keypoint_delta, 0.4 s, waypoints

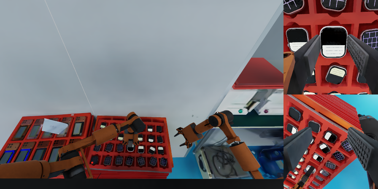R 229 804 375, -25 95 18, 44 28 -85, 54. L -75 897 369, -7 99 -8, -100 -7 2, 40. Base. Camera 926, 0 72 69, 100 0 0

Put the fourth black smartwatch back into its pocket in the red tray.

R500500500498499504502501496 L500505502510501499488500500 B500500500
